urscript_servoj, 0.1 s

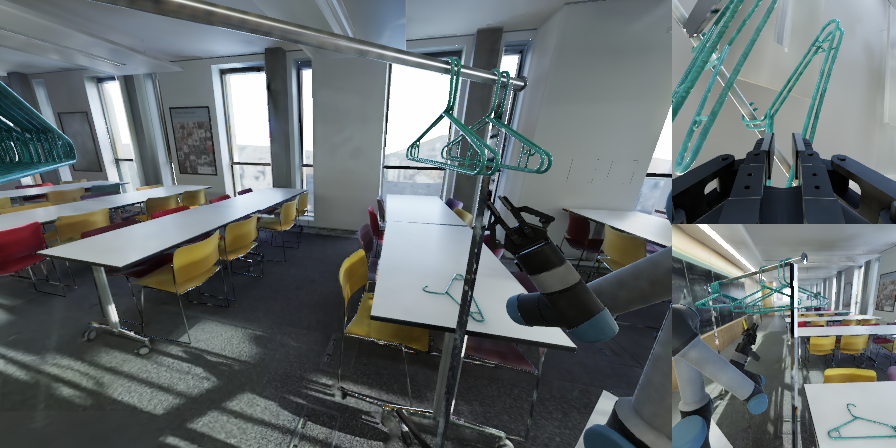R joints -199 -88 141 -287 -66 137, 362 124 561, 65 21 73, 57 51 -65, 16. Camera 25 695 681, 86 -42 -29, -43 -90 1
servoj([-3.4717, -1.5417, 2.4673, -5.0005, -1.1478, 2.3842])
rq_move(206)

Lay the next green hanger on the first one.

servoj([-3.0347, -1.4351, 2.3717, -5.0540, -1.3700, 2.2881])
